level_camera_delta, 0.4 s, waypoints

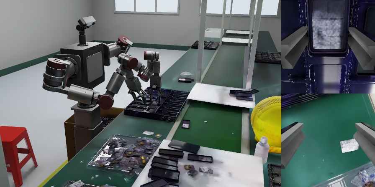R -1 674 1710, 29 88 37, 79 0 -61, 65. L 109 797 2005, -3 99 -10, -94 0 35, 52. Camera 820, 0 34 94, 100 0 0

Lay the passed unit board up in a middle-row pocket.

R500500500500499500501 L500520502501500500488
